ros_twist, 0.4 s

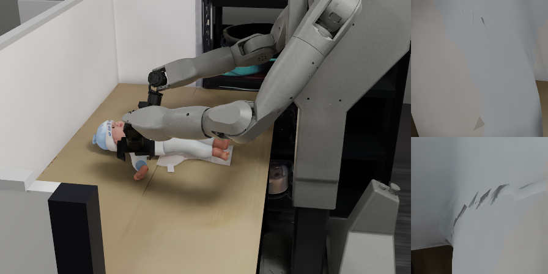R 668 -173 35, 10 49 -87, 98 -20 0, 89. L 654 77 36, 10 -48 -87, -98 -21 1, 89. Base. Camera 135 1894 1010, 13 -89 -43, -99 -14 0

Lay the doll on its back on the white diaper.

right_twist: {linear: {x: -0.034, y: -0.018, z: 0.141}, angular: {x: -0.01, y: 0.01, z: 0.17}}
right_gripper: {position: 0.081}
left_twist: {linear: {x: -0.003, y: 0.046, z: 0.143}, angular: {x: -0.02, y: -0.01, z: 0.00}}
left_gripper: {position: 0.090}
cmd_vel: {linear: {x: 0.000, y: 0.000}, angular: {z: 0.000}}
